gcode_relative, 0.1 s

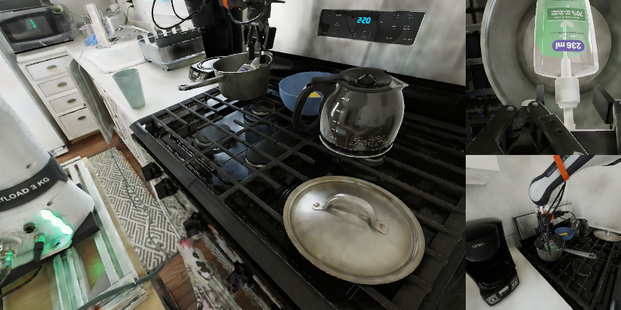R 654 74 131, -14 1 -99, 10 99 -1, 55. Camera 130 -511 367, 43 66 -62, 78 -62 -13

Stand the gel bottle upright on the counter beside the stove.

G91 G1 X-0.2 Y0.1 Z-1.8 A0.0 B0.0 C0.0 S55.3
